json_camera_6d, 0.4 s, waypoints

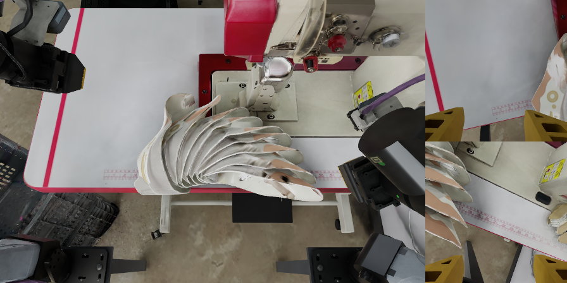R 231 26 453, 1 -19 98, 90 -44 -9, 46. L -247 -109 510, 18 1 98, 97 18 -18, 41. Camera 697, 0 -37 -93
{"right": {"position": [0.231, 0.026, 0.453], "rotation": [-0.446, -0.881, -0.161, 0.895, -0.436, -0.095], "gripper": 0.046}, "left": {"position": [-0.247, -0.109, 0.510], "rotation": [0.175, -0.984, -0.020, 0.969, 0.176, -0.176], "gripper": 0.041}}

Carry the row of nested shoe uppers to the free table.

{"right": {"position": [0.172, 0.068, 0.483], "rotation": [-0.757, -0.641, -0.125, 0.640, -0.692, -0.333], "gripper": 0.045}, "left": {"position": [-0.160, -0.111, 0.569], "rotation": [0.314, -0.949, 0.019, 0.879, 0.283, -0.383], "gripper": 0.040}}
